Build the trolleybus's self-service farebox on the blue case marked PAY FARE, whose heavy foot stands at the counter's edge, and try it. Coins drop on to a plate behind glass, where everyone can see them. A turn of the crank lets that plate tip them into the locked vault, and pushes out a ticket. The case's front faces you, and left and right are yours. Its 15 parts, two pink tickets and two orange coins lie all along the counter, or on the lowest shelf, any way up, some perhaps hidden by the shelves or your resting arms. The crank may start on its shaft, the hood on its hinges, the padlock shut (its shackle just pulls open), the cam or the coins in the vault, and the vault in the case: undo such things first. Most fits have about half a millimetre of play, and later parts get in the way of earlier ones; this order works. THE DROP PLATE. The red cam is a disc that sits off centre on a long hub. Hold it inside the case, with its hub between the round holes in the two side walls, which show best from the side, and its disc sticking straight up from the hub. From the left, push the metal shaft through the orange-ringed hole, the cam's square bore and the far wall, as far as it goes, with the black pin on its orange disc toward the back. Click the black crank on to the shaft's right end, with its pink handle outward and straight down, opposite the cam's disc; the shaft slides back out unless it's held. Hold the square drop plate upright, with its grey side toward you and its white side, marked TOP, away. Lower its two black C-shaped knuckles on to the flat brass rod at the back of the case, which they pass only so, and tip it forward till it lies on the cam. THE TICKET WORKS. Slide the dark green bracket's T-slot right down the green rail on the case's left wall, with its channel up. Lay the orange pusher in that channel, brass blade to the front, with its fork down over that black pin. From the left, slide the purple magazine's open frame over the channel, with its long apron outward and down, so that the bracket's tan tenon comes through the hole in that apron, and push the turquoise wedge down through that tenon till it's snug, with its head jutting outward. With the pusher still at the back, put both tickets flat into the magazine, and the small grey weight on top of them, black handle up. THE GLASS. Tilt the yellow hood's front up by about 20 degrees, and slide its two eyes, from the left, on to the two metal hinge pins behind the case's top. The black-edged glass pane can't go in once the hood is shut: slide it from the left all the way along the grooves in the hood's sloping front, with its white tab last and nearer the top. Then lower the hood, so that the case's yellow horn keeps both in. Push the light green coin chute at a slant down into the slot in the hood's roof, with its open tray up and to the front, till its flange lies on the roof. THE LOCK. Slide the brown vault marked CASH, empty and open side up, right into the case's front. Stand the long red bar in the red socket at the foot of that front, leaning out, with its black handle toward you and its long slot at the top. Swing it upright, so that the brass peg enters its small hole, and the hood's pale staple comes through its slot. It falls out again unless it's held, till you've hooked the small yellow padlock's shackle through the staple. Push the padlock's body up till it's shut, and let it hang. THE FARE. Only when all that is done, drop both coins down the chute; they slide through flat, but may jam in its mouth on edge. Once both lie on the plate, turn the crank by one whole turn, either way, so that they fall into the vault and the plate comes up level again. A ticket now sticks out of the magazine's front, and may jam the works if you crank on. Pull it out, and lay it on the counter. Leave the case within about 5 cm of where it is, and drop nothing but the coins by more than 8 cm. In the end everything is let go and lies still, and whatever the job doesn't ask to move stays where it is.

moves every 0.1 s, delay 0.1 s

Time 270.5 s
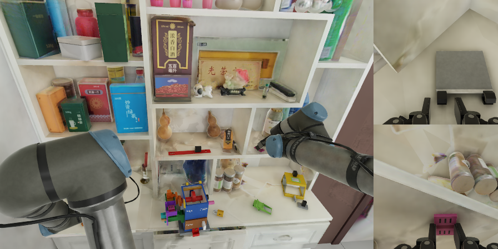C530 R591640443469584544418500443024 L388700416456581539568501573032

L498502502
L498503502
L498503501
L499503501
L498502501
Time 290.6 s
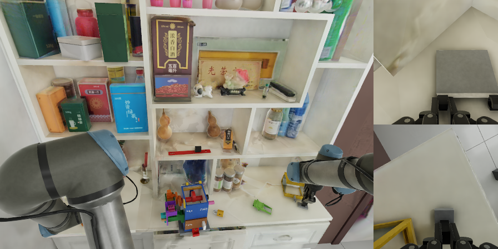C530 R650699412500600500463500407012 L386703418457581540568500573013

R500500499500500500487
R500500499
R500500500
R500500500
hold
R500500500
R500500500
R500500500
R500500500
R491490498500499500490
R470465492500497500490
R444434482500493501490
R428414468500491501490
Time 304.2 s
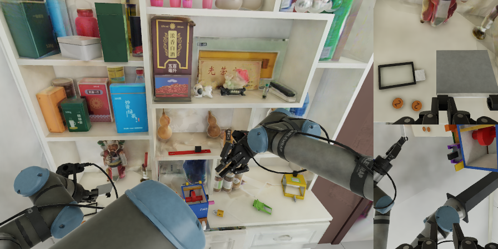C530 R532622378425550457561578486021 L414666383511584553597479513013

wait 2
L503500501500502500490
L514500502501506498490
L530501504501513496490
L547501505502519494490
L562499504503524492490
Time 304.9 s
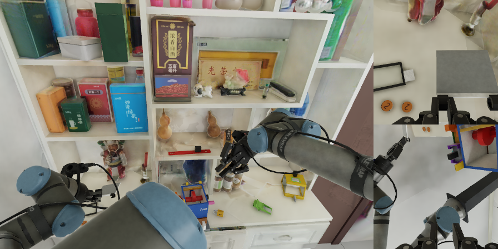C530 R532622378425550457561578486021 L421666384519583552597476503013

L573497502505528490490
L581492499506531488490
L585488496508532487490
L587483492510531485490
L586479488512530484490
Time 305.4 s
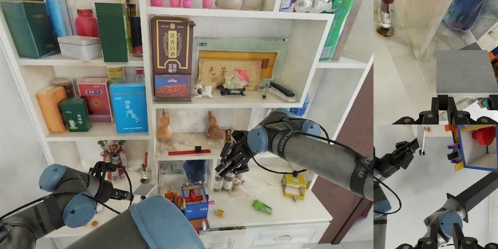C530 R532622378425550457561578486021 L456663384555572542583462458013

L583474485513528483490
L577471484513525483490
L570470483513521483490
L562471484513517484490
L553473485512514485490
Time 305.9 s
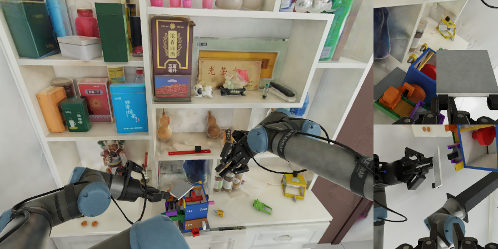C530 R532622378425550457561578486021 L492651378584547526547458422013

L544475488510511488490
L534479490508508490490
L525484493506505493490
L515490496504502495490
L506496498
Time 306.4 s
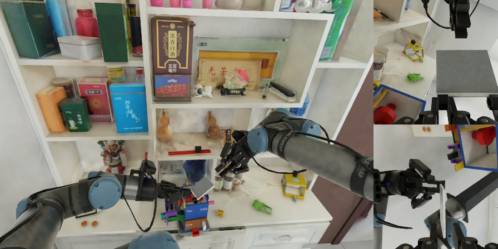C530 R532622378425550457561578486021 L509641373594529519529464411013

hold
hold
hold
hold
R497503498
R494505496
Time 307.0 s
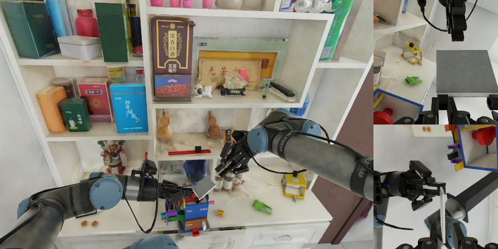C530 R532622378425550457561578486021 L510641373594527519528464411013

R491506495500500501500
R492505495
R493505496
R494505496
R494504497
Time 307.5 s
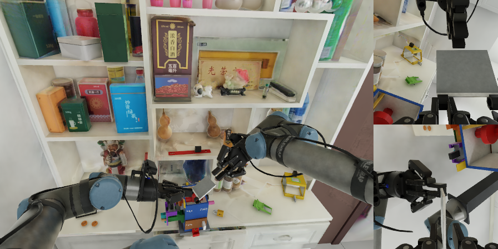C530 R529625376425550457560579486021 L510641373594527519528464411013

R495504497500500501500
R495503497
R496503497
R496503497
R496503498
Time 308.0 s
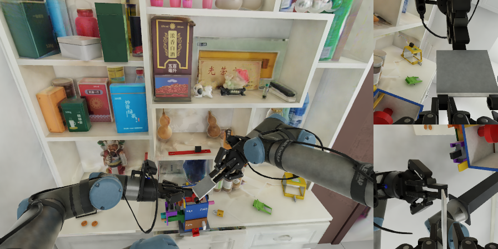C530 R527626375424549457559579486021 L510641373594527519528464411013

R496503498
R497502499
R498502498
R498502499
R498502498
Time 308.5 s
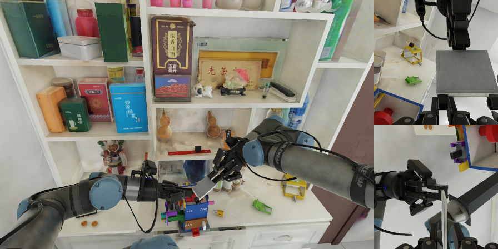C530 R526627374424549457559579486021 L510641373594527519528464411013

R498502499
R497503498
R497502499
R497502499
R498502499
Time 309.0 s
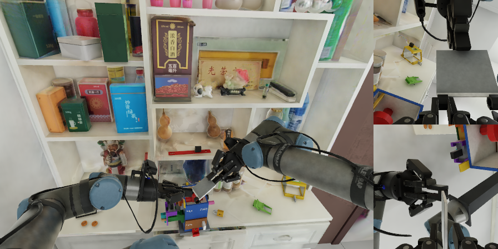C530 R525628374424549457559579486021 L510641373594527519528464411013

R498502498
R498503498
R498502499
R498502499
hold
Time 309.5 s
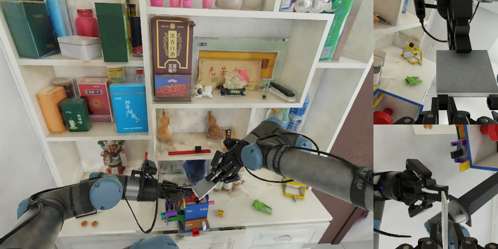C530 R524628373424549457559579486021 L510641373594527519528464411013

hold
hold
hold
R500501500500500500478
R500500500501500500478
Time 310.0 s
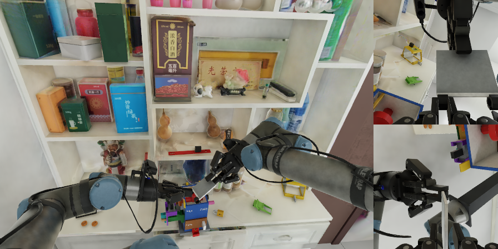C530 R524628373424549457559579486021 L510641373594527519528464411013

R500500500500500500478
R500500500500500500495
R500500500500500500495
R500500501500500500495
hold
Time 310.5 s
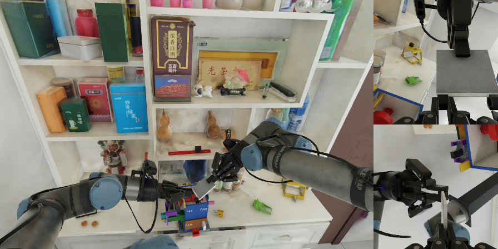C530 R524628373424549457559579486004 L510641373594527519528464411013

hold
hold
hold
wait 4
L500500500500500500514
L500500500500500500514
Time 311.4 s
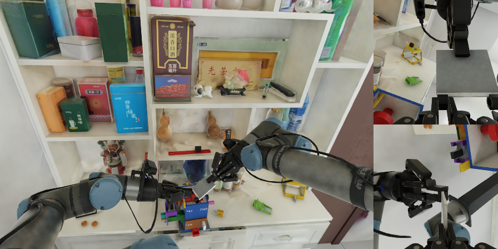C530 R524628373424549457559579486004 L510641373594527519528464411013

L500500500500500500514
L500500501500500500506
hold
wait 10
L491499497498497500500
L472498490492490499500
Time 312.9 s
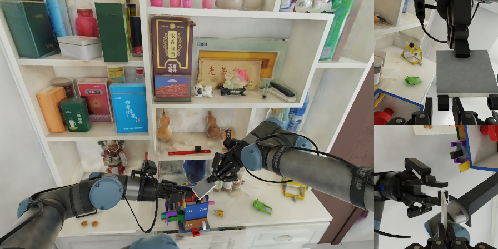C530 R524628373424549457559579486004 L510641373594527519529464411027

L458498481486485498500
L462499482487485498500
L481500489493492499500
L495501496498498500500
hold
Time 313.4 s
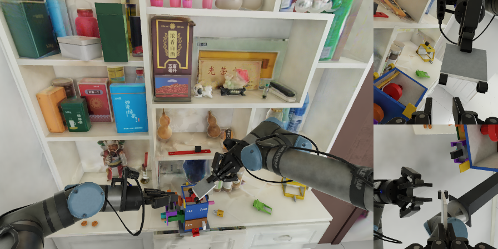C530 R524628373424549457559579486004 L497640368591529531542451423027

hold
hold
L490509508492496496500
L467529526476488487500
L446550539461481478500
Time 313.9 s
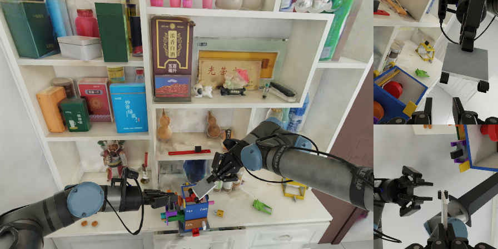C530 R524628373424549457559579486004 L495642369591528531542445427027

L449549533464483479500
L472527516480491488500
L492507504494497497500
hold
hold
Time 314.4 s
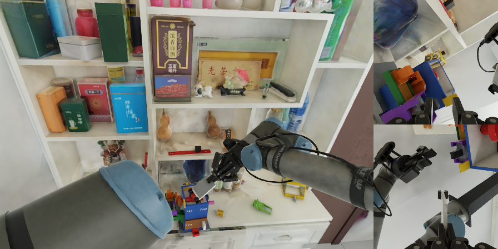C530 R524628373424549457559579486004 L480656379590521538537416460027

hold
hold
R500501500503498500495
R499503500511494499495
R499506503523487497495
R499506507532480496495
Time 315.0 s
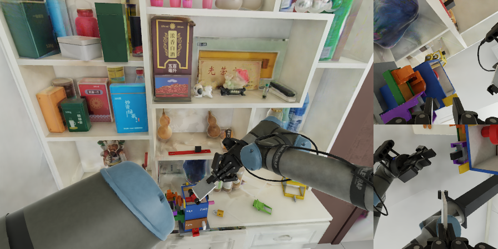C530 R524629373427553457560580496004 L480656379590521539537416460027

R500505512538475495495
R501502515540472495495
R502498518539472494495
R502494520535474494495
R502493518527479494495
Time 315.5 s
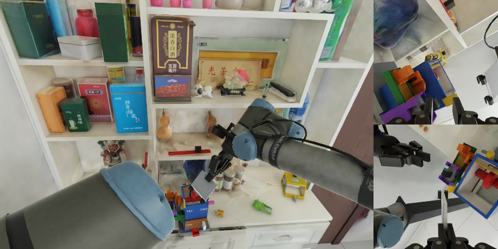C530 R524631379446579472553558562004 L480656379590521539537416460027

R501494512517486496495
R500497506507493498495
R500499502
hold
hold
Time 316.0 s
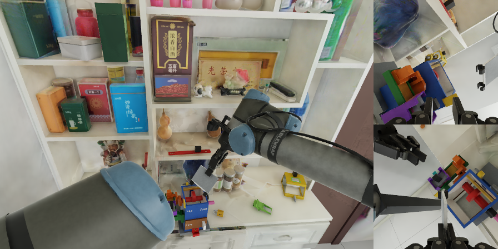C530 R524629383454586480543542580004 L480656379590521539537416460027

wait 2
R499503502502498499495
R495509507507491495495
R490517515513481489495
R485523521517471484495
R483524525519465481495
R481522526519462480495
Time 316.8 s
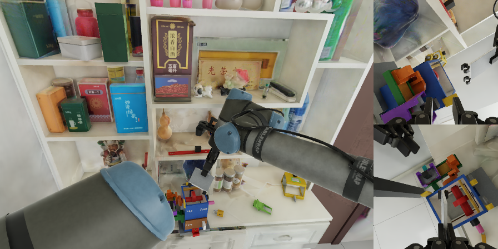C530 R520635389471595485525522594004 L480656379590521539537416460027

R480516525517464480495
R482511521513470483495
R487506514508480489495
R494503506504490495495
R499501501501497499495
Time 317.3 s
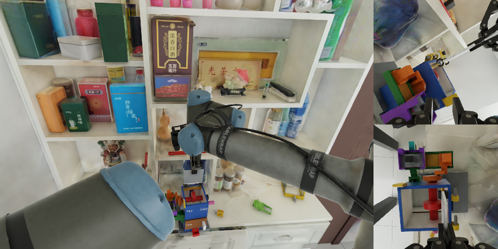C530 R513641398499600500482500598004 L480656379590521539537416460027

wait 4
R500501499
R500502499
R500503499
R500503500
R500503500
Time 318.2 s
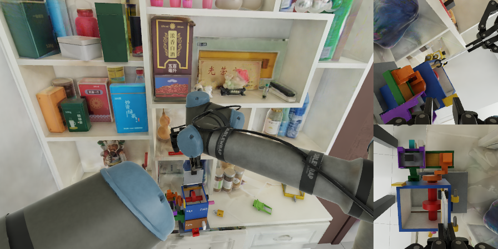C530 R513642398499600500481499598004 L480656379590521539537416460027

R500503500
R500503500
R500503500
R500503500
R500504500
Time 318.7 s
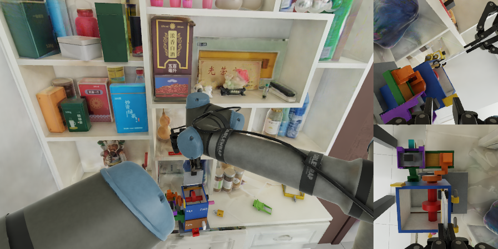C530 R513643398499600501481499598004 L480656379590521539537416460027

R500503500
R500504500
R500504500
R500504500
R500504500
